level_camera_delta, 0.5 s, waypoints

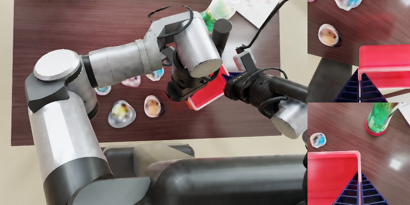R 360 762 134, -26 86 45, 86 0 51, 5. L 240 763 63, 21 94 -28, 85 -4 52, 5. Camera 865, 18 98 6, 98 -18 0

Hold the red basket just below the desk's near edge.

R498500499500500501495 L502484501501500499522
